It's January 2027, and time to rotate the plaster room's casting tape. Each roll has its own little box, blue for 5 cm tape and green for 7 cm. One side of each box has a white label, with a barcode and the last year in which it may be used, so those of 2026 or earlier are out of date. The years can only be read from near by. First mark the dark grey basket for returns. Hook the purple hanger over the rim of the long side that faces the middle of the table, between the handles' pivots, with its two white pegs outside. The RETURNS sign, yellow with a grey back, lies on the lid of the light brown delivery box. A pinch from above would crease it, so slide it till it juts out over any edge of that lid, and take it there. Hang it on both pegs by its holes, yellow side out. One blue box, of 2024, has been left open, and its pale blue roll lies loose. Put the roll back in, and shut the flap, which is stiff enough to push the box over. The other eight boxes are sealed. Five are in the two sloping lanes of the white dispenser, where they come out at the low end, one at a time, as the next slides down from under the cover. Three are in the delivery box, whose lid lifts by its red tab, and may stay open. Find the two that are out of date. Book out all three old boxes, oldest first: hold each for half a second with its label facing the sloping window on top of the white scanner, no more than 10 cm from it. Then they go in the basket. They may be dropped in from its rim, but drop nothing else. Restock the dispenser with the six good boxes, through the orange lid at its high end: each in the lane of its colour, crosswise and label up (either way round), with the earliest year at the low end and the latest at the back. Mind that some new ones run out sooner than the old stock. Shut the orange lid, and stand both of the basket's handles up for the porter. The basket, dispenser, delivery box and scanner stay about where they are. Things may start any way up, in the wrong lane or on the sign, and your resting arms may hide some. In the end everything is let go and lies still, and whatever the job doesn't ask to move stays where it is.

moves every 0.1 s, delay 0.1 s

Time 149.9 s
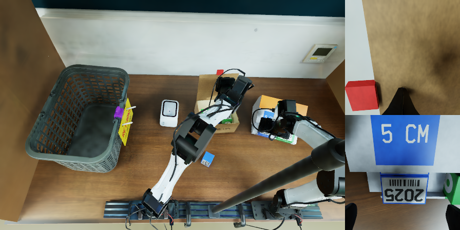C558 R625716364510592538596500474089 L564683414489535593503594465000

L504480464501496485512
L500482468503491478507
L496491472503488475517
L494500474501487474512
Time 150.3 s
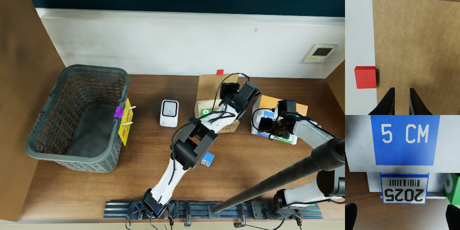C558 R625716364510592538596500474089 L568682403491538592514592463018

L495502474501486473516
L495500474502486472511
L496497474503486471517
L496496474503486471512
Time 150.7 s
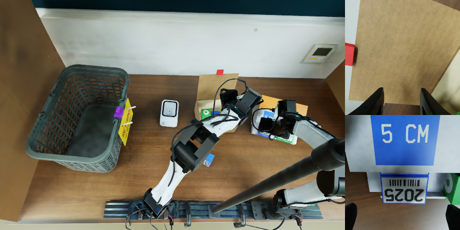C558 R625716364510592538596500474089 L568687397488543590534587463036

L496497475503485470517
L496498475502485470512
L496499475502485471517
L496500475502485471511
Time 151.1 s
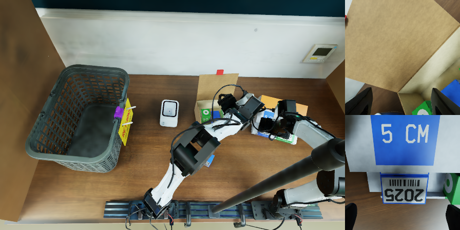C558 R625716364510592538596500474089 L568691389486547587559575469059

L497500475502485471510
L497500474502485471505
L497500475502485471500
L497501475502485471500
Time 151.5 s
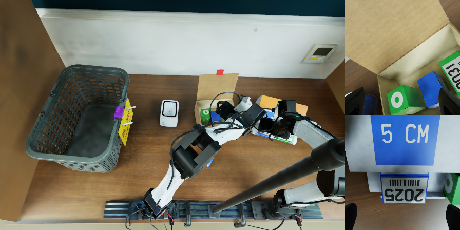C558 R625716364510592538596500474089 L569695381486552584581555480074

L497502475502486471500
L497503474501486471500
L497499481501490478500
L498498483500491480500
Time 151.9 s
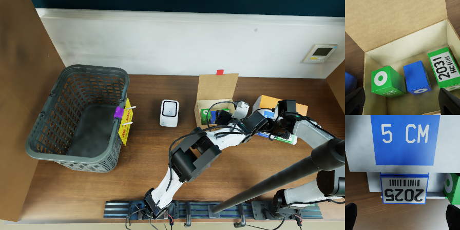C558 R625716364510592538596500474089 L568699374487555583594534492074

L498500484500492481500
L498501482499493482500
L499499486499495486500
L499497488499496487500
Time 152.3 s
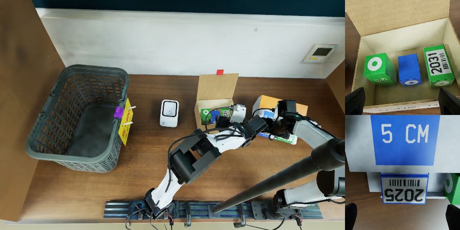C558 R625716364510592538596500474089 L568701370488556582598521500074

L498497488499496488500
L497499487499497488500
L497499486499497489500
L498499487499497489500
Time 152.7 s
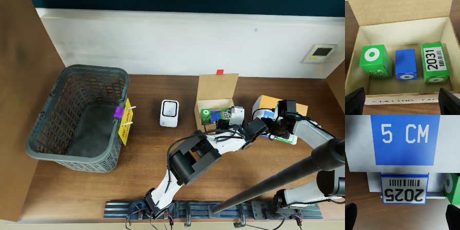C558 R625716364510592538596500474089 L568702367489558581599511506074

L499497489499497489500
L498495491499498491500
L498494494500500494500
L497494494500501496500
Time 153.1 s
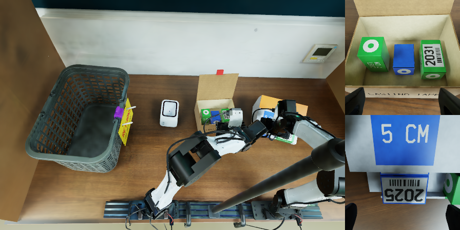C558 R625716364510592538596500474089 L569703366490559580599504510074

L497495494499501497500
L498494495499501497500
L499493497500501497500
L499497498
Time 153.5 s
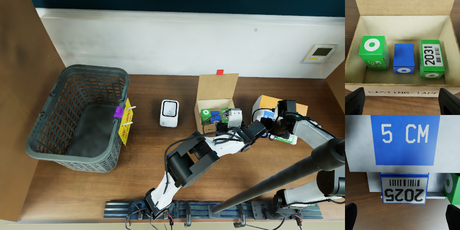C558 R625716364510592538596500474089 L568702365491559580599501510074

L499501498
L500502500
hold
hold
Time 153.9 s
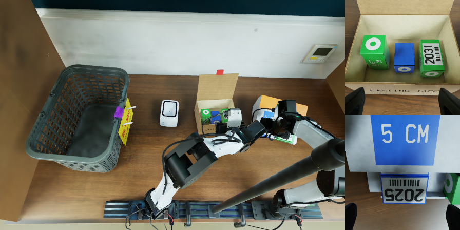C558 R625716364510592538596500474089 L568702364492560580600500509074

hold
hold
R509497498501502500500 L499498506496506503500
R519493496502504499500 L499495512493513505500
R531488492503505499500 L500493514491517506500
